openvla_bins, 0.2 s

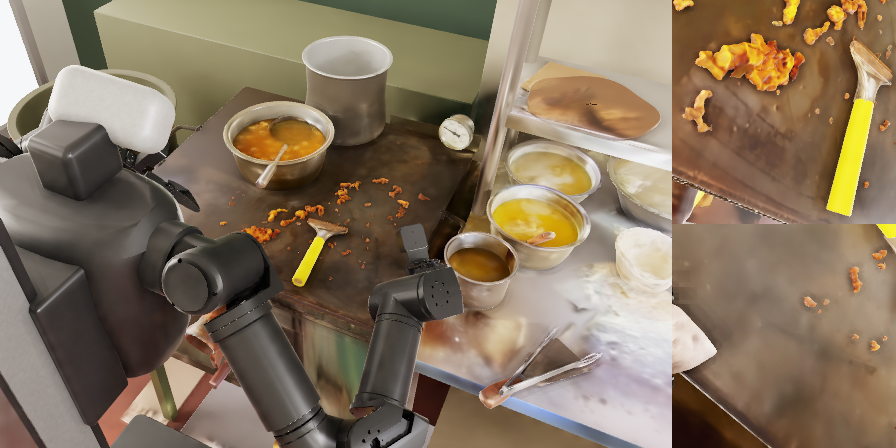R 123 161 1301, -20 17 96, 95 -19 23, 46. L -305 8 1362, 69 51 51, 4 68 -73, 92. Camera 1006, 2 -74 -68

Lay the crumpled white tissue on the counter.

129 124 122 128 128 128 108 128 128 128 128 128 128 255
